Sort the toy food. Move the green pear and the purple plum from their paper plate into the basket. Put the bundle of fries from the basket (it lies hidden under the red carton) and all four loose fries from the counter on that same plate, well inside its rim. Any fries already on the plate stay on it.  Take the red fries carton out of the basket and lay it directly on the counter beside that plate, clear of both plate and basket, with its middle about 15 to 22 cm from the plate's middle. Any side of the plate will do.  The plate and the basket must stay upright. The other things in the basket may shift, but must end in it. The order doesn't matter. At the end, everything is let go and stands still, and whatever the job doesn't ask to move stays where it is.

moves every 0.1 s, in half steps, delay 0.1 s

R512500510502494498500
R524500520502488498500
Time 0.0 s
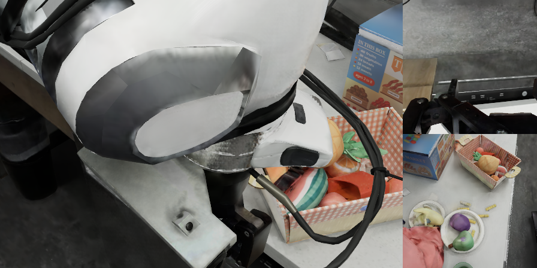C542 R496613329485598512428481567087e415511253

R548500537505478495500
R570500553507470493500
R568500552505474495500
R575502558505470495500
R581502565507468494500
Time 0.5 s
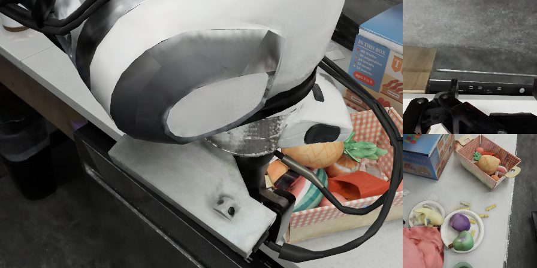C542 R503613334487598512419482556087e420511258

R581500565507468494500
R585500568507466494500
R588500570509464492500
R583498565507466494500
R585498566507466494500
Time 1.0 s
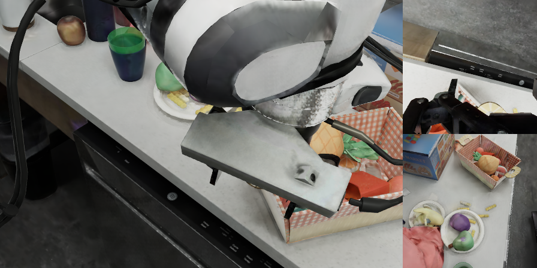C542 R515613344488599513409484538087e428512269

R588498570507464494500
R581498565507466494500
R583498565507466494500
R584498565507464494500
R579496557505466497500
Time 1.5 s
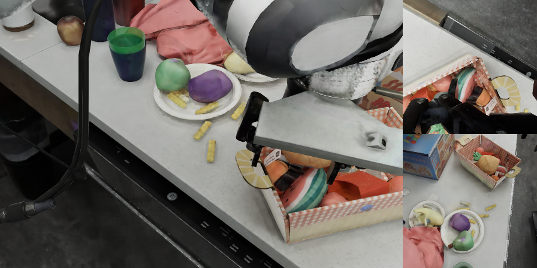C542 R528614355492599515402489518087e437517280

R582494561505464497500
R583494565507462496500
R578494564507466496500
R578496564507466496500
R573496561508468498500
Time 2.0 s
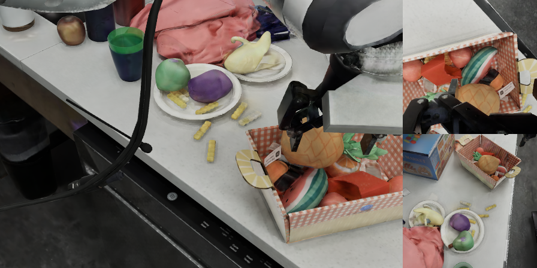C542 R541614364493598516400494497087e446524290

R568496556506470499500
R559496547506474499500
R550494543506478499500
R540494537506482501500
R535492532506484501500
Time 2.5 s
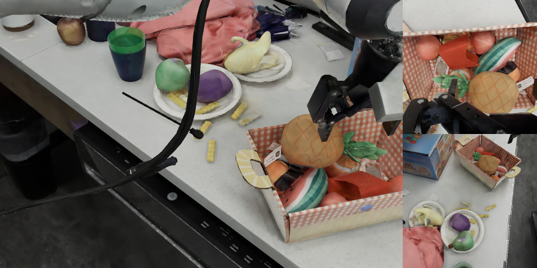C542 R551614372494598517402497481087e455532296

R530490529506486501500
R528490525504488501500
R520490520505490503500
R518492521505490503500
R518492521506490501500
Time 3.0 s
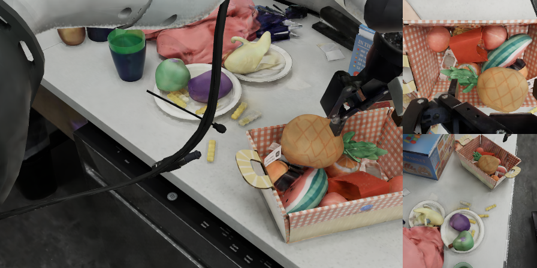C542 R555614375494598517403498475087e458536299

R518492519506490501500
R513492516505492503500
R511492512505494503500
R508490511505496503500
R506490509505496503500
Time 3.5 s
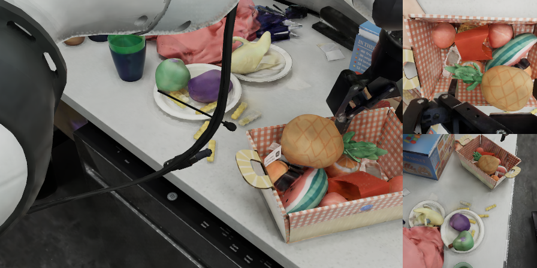C542 R557614377494598517404499472087e460539300

R504490507505496503500
R504490507505496503500
R503492505
R503496504
hold
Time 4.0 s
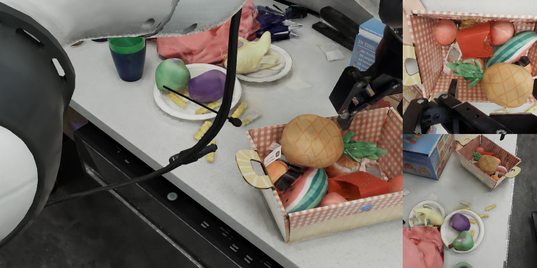C542 R557613377492598519404498471087e461540300

hold
hold
hold
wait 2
R506522501497496505494
R515542501493492507494
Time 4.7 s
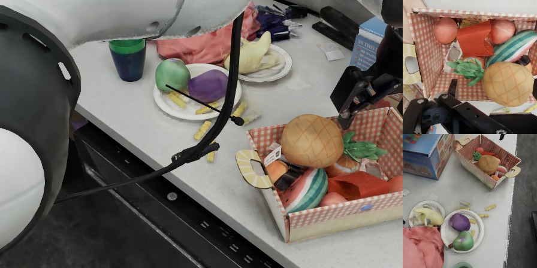C542 R557613378492598519405498470087e463541300

R527568505494486509486
R538588509494482509490
R541590510495482507493
R541592512498482502493
R536590515502482498493
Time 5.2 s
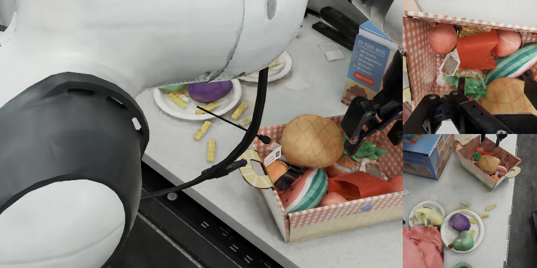C542 R560626377484598514408490462071e470552303

R525564513501486496493
R517556515501492496500
R513552516499496496500
R513538514
R509540513
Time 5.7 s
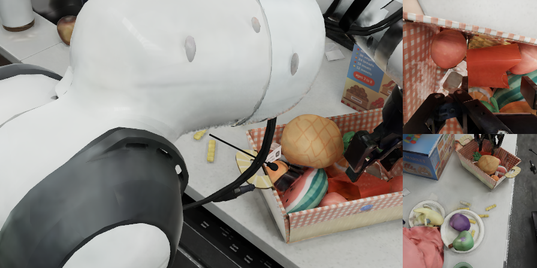C542 R562639378481597513411488455064e474562305

R508540511499500496500
R506538509
R506534509
R506528509499500496500
R504524509
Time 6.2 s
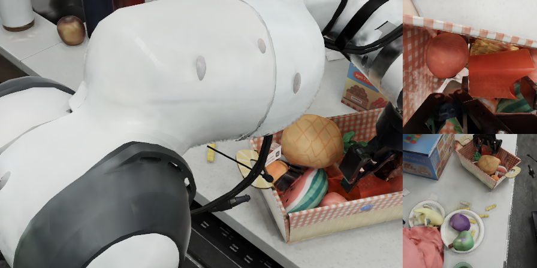C542 R562646379480597512411487455064e475566306

R504522509
R506522509499500496500
R506522507
R506520507
R508514509
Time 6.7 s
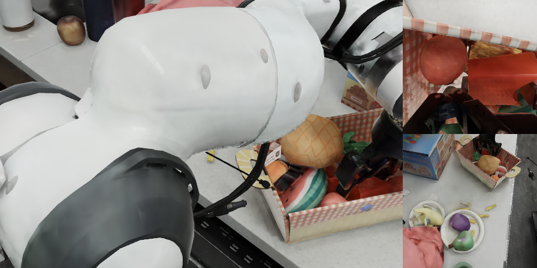C542 R561650379479597511412486455064e475567306

R508510509
R508506509
R508504509
R509504506
R509504506
R507504505499500496460
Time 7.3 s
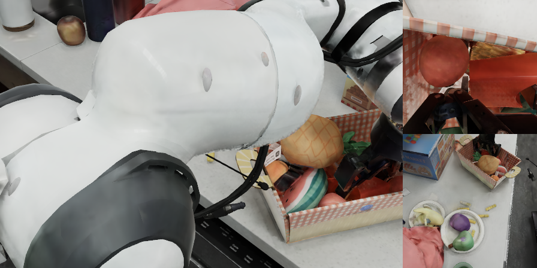C542 R561651379479597512412486455064e476568306

R503504504498500498460
R502504502498500498460
R502502500498500498460
R504502497498502498460
R503502495498502498460
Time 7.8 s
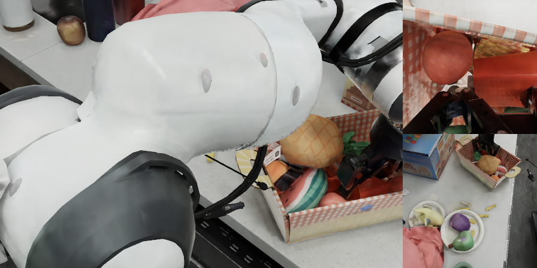C542 R561651380480597512412487455052e476568307

R503502495
R501502496
R501502496
hold
hold
hold
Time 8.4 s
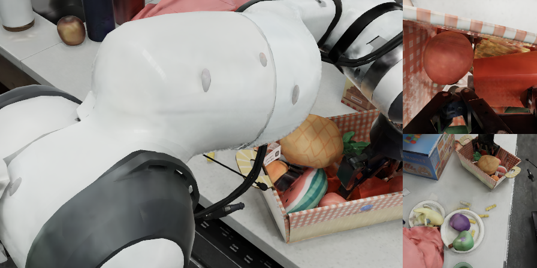C542 R562651380481597511411488455052e475568307

hold
hold
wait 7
R500480490
R502458481
R502432477
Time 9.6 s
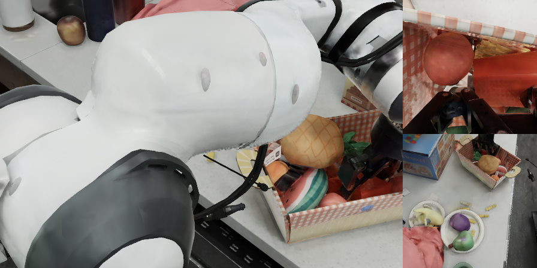C542 R562651380481598511411488456052e475568307

R498408478502502502490
R492376479505508503490
R486350480505514505490
R465338491505518505490
R449334502507520505490
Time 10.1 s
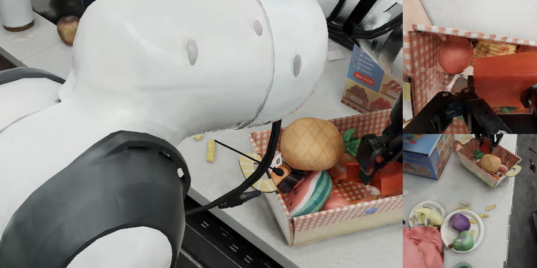C542 R566636376486598512408492461052e474561304

R423376524507520505490
R400418539507520507490
R388454549507520505490
R410478539507514505490
R410486539507514505490
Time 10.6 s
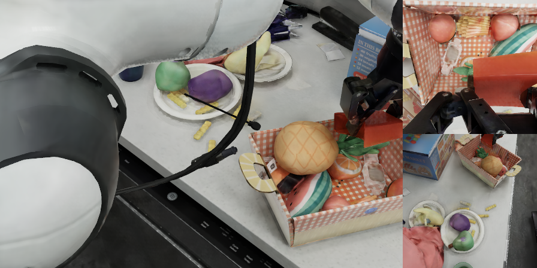C542 R557618381489598517404494473052e465546302

R410488539507514505490
R403488546507514503490
R416484539507510503490
R413484542509512502490
R413484542509512502490
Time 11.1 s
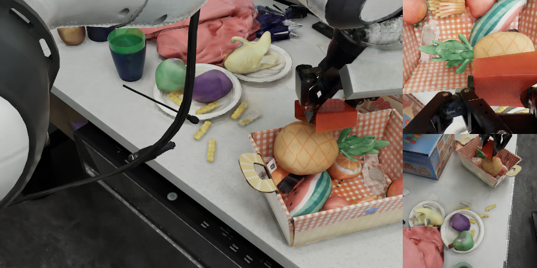C542 R544619389491598519402494480052e457538303

R406484548509514502490
R418482539507510503490
R415482544507512503490
R413484546507512503490
R406486552509514502490
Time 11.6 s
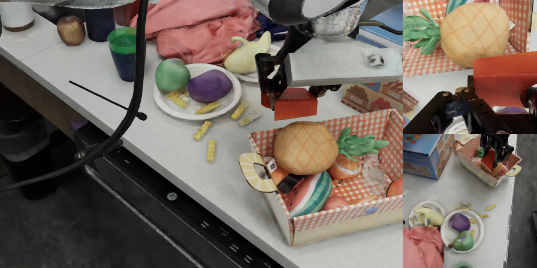C542 R532620397493597522401496488052e450533303

R422484540507510503490
R419484541507510503490
R417484543506512501490
R410484551506514501490
R422484540506510501490
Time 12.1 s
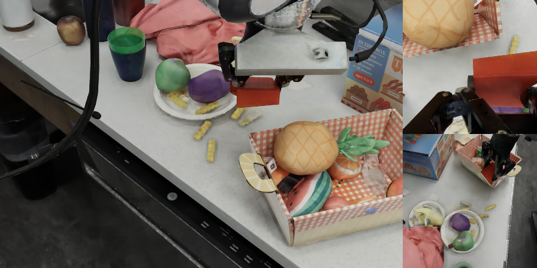C542 R520621405496597525400497496052e444530303

R421484543504510501490
R421486543504512501490
R412486548506514501490
R426486539504510501490
R422486540504510499490
